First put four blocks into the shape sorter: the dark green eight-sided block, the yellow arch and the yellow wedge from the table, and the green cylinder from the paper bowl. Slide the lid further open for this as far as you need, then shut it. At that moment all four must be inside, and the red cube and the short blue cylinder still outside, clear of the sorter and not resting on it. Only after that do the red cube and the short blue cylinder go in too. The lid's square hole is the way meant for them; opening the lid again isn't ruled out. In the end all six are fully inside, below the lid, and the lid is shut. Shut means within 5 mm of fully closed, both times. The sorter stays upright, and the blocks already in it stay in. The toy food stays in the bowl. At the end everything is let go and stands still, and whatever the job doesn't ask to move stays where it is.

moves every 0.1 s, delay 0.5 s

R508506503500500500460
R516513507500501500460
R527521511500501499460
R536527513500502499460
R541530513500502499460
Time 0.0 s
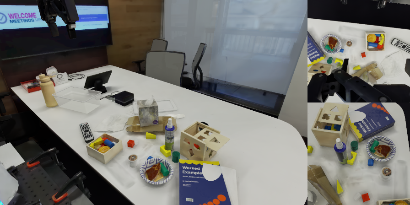C527 R431521394502600505418499558088e352466301

R533522508499501499460
R534522508499500498460
R536522509500500498461
R540524511500501497470
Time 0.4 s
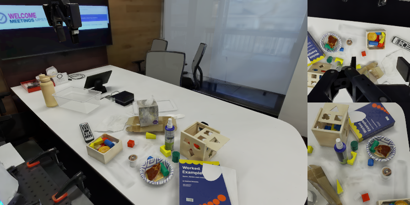C527 R435524397502600506419498559062e353465303

R534521508499501498479
R536522509499500498488
R538523511499500498500
R543524512
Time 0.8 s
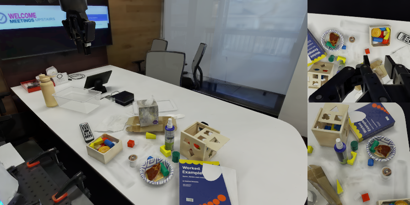C527 R444532400502600506420498560026e359460309

R537519510499500498500
R539520510499501498500
R541520512
R544523513
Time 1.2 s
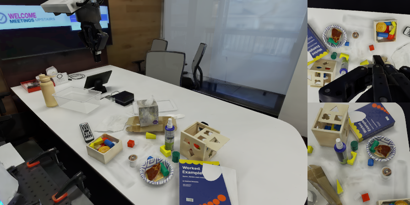C527 R453540404503600507421498562000e366457316

R538519510499500498500
R539520511
R540521513499501498500
R544523514
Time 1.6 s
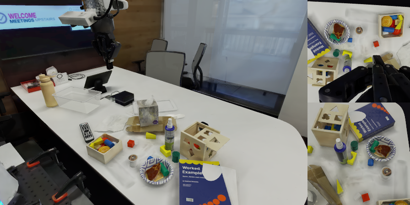C527 R461547407504600507422499563000e372455323

R537519512
R539521513500500498500
R540522514
R543525516501501499500
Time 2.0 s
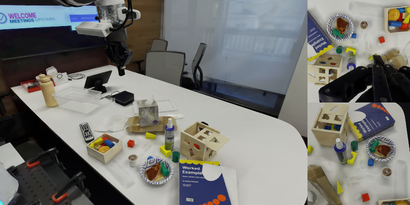C527 R470554410505600507423500564000e380453331

R536520514
R537522515501501500500
R539523517
R542525518502501499500
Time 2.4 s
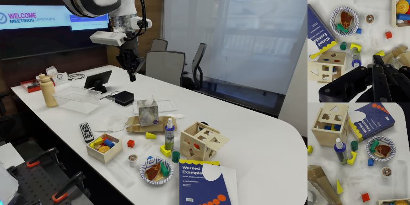C527 R481561414507600506424502565000e389454340

R536521515
R537522516501501499500
R539523517
R542525518502501499500
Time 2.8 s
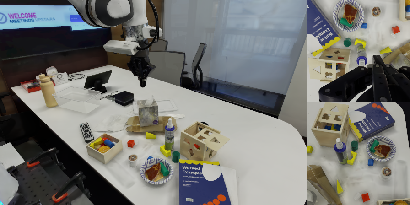C527 R490568417508600505425502566000e397456348

R537521515
R538523515502501500500
R540524517501501499500
R543526519502502499500
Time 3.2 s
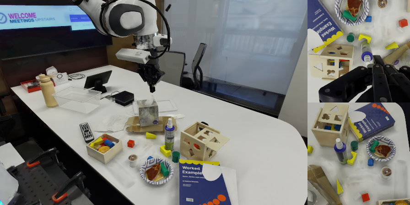C527 R498575420509599505426503567000e404459354

R536521517
R537523517
R539524518
R543526520502501499500
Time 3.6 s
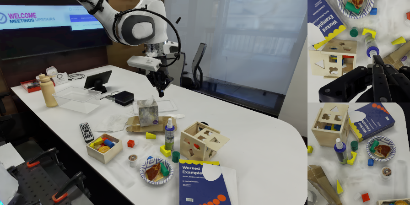C527 R508583424509599506427503568000e413465362

R536522518
R537524519
R539525520502501499500
R542527521
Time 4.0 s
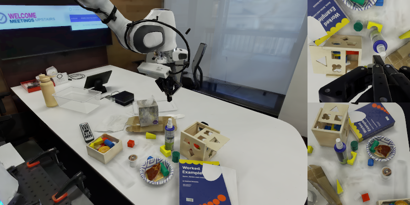C527 R517590427510599505428504569000e420471368

R536523518
R536525518503501500500
R536527518
R539529519502501500500
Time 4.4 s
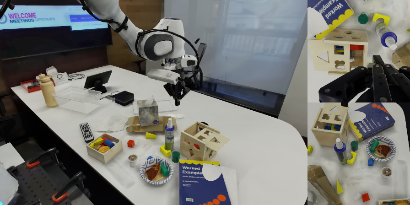C527 R525596430511599505429504570000e426478372

R532524516
R527527515502501501500
R521528513
R517527511502501502500
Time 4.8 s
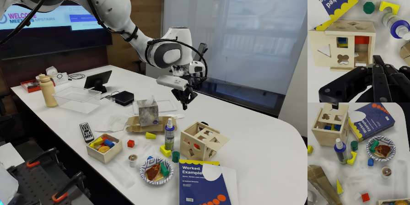C527 R536604434513599506430505571000e434489377

R515524509501501502500
R512520508501501502500
R510514508502501503500
R507511506502501503500
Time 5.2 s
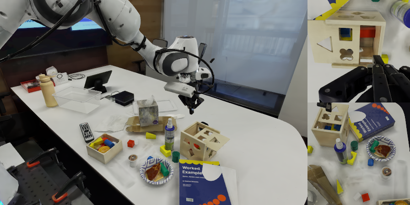C527 R544612438515599506431506572000e439499380

R505508505502501503500
R503508504501501502500
R502508504
R501509503
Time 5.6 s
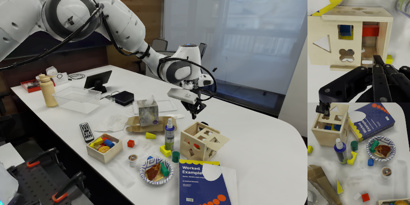C527 R547619439515599506431506572000e442506381

R501509503
R501506503
R502503503
R502500503
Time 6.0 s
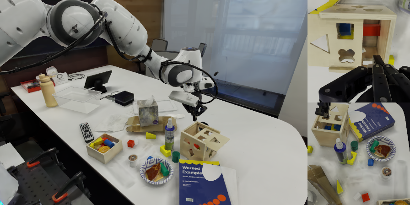C527 R548622439515599506431506572000e443510381

R502499503
R502499503
R501500503502501502500
hold
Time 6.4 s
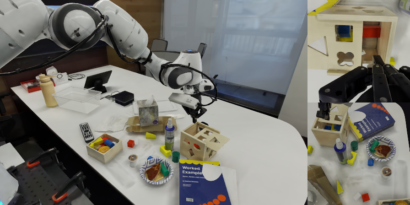C527 R548624439515599506431506572000e444512381

hold
hold
hold
hold
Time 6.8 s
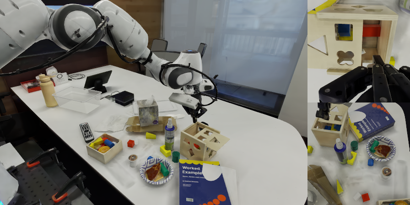C527 R549624440515599507431506572000e444512381

hold
hold
hold
hold
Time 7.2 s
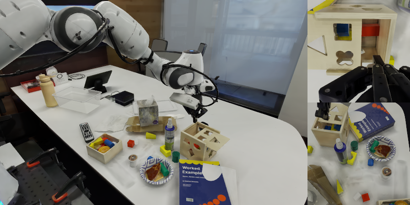C527 R549624440514599508432504573000e444513381

R500510499
R501520499
R501529500500501500500
R503534501
R504534502
R506532504
R512526500501501497500
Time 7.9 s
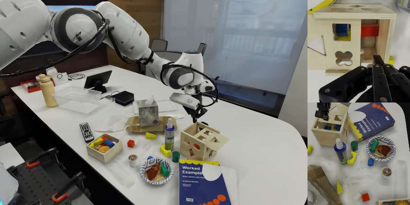C527 R548625440513599508431503573000e445514381

R517521496502501497500
R525512488502501497500
R530506481502500497500
R533501477502500497500
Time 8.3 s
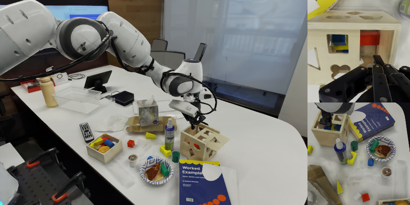C527 R547636439510599506431503573000e446520381

R533500475
R528499478
R524500482
R518500488
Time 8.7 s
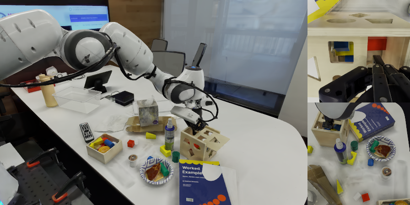C527 R550641437511599506432503573000e448526380

R515500492
R510500497
R507500499
R502494503
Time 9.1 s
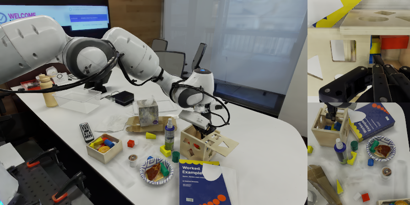C527 R559641428512599508432503573000e451530376

R498488506
R494480509
R490472511
R485463513
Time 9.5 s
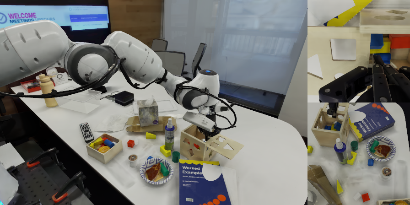C527 R562641426512599508432503573000e452533374

R480458513
R479462509
R479468504497502501500
R482480498497502501500
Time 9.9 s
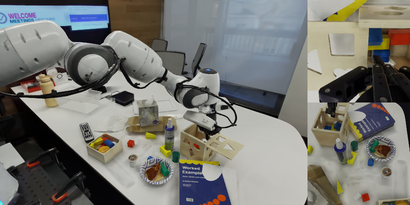C527 R562639427513599509432503573000e452532374

R485490494497502501500
R488496491497502501500
R490497492497502501500
R492497493497502500500
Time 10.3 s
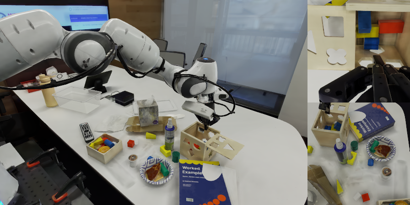C527 R560628434514598510430502572000e450524376

R493495494497502500500
R494496494497502500500
R494499494
R495503495
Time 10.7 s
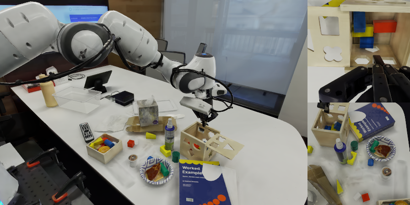C527 R558626434513599510430502572000e449520377

R497505495
R499505497
R501503499
R503501501
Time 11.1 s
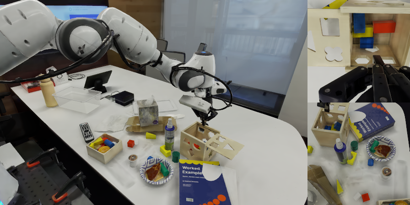C527 R557624433513599509432503573000e449518377

R503499502
R503499502
R503499502
R503500502
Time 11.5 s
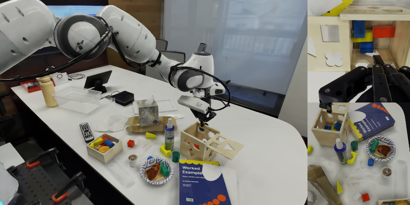C527 R556625432512599507432503573000e448517377

R502500502
R501500502
R501501502
hold
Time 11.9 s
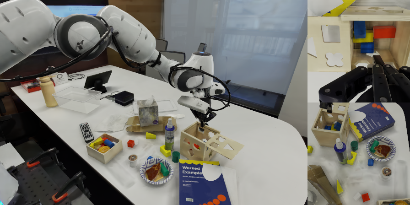C527 R556625432513599507432504573000e448517377

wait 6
R495501498501497500540
R489501495501494500540
R477502488502487500540
R465502481503481500536
R455500475504477501527
R448498471504475502518
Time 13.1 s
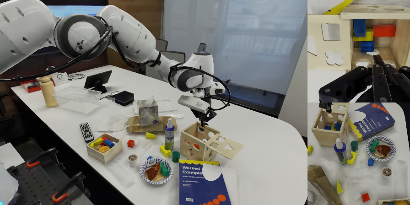C527 R556625432513599507432504573003e448516377

R444499469504473502510
R442501470504473502500
R443506471504472501500
R446510472504472500500
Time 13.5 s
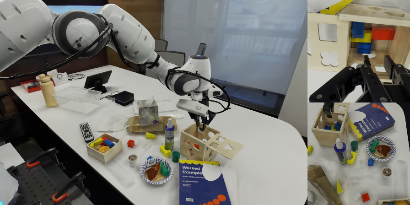C527 R552628431514598511422504563037e448512375

R451517475504472500500
R457521478504474500500
R468516483503480500500
R478516489502486499500
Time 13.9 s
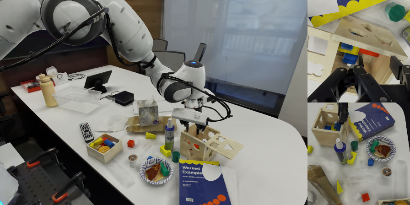C527 R540631425509598519409501541047e448503367

R485517494501490499500
R488520498501493499500
R490520499501494499500
R492518498501495499500
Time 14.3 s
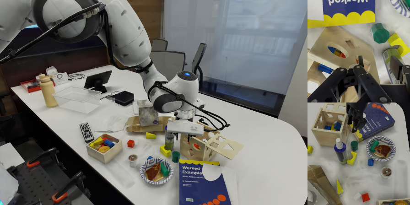C527 R529638419503597524402499518047e450500360

R495512497501496499500
R498509497501497499500
R500507498
R500508499
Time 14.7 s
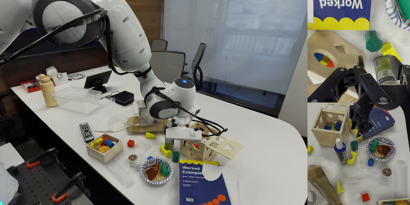C527 R525643419502597525401499511047e451502358

R501509499
R501510500
R502508500
R502506499
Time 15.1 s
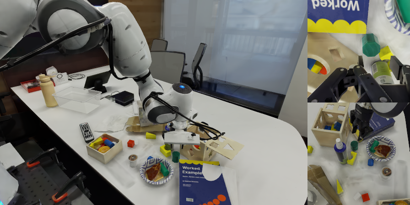C527 R524646419502597525400500509047e452504359

R502503499
R502502499
R501501499
R501501498
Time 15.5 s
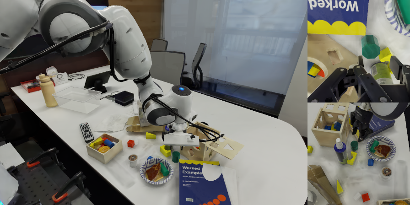C527 R523648419502597525400500509047e453505359

R501501498
hold
hold
hold
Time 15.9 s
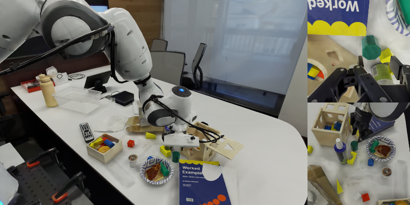C527 R524649420502597525400500509047e453506359

hold
hold
hold
hold
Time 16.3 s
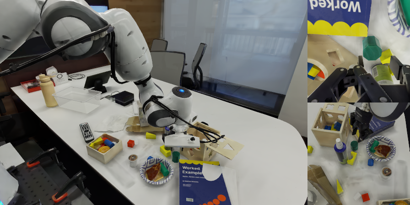C527 R524650419502597525400500507047e453507359

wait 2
R502510503499499501500
R504520506498498501500
R504531508
R503539510498498501500
R501536507498498500500
R500530504497498500500
R502518502497498499500
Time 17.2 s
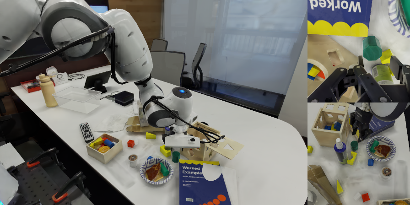C527 R524650419502597526400500507047e454508359

R504509501497499498500
R505503500498499498500
R504501499498499498500
R503501499
